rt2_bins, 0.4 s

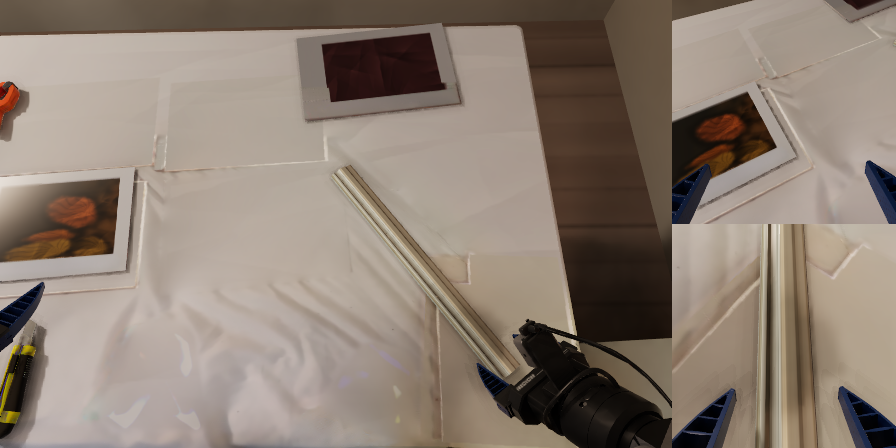R 285 -244 27, 54 38 -75, 59 -81 1, 69. L 347 413 232, 76 -31 -57, -37 -93 1, 102. Camera 150 -19 841, 40 3 -92, 0 -100 -3

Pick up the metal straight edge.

0 126 125 120 128 128 128 86 128 128 128 128 128 128 0
